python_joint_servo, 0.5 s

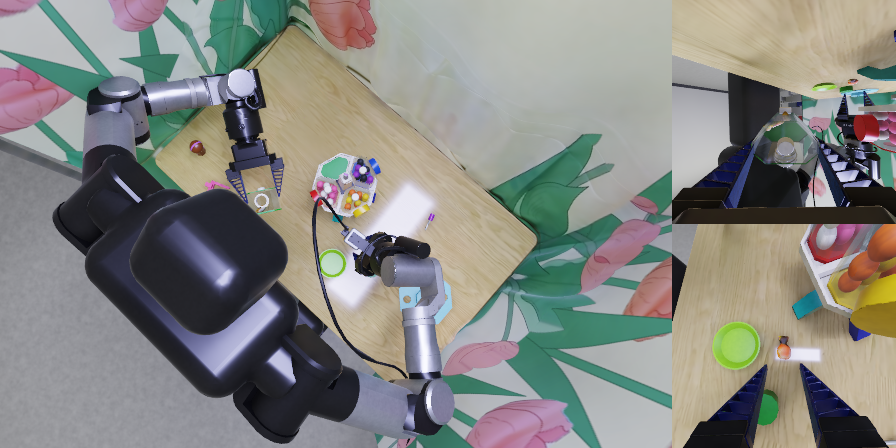R joints -26 -57 41 -109 -74 65 -148, 270 -143 45, -7 49 -87, 99 14 0, 49. L joints -29 54 -42 -79 124 90 26, 185 129 131, -51 -75 -42, 82 -57 2, 82. Camera 157 -153 1235, 9 8 -99, 68 -73 0
right.servo_j([-0.461, -0.996, 0.722, -1.905, -1.293, 1.136, -2.587])
right.gripper.move(0.049)
left.servo_j([-0.510, 0.946, -0.738, -1.384, 2.164, 1.564, 0.456])
left.gripper.move(0.082)

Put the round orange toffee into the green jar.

right.servo_j([-0.518, -0.966, 0.827, -1.840, -1.284, 1.077, -2.604])
right.gripper.move(0.050)
left.gripper.move(0.042)
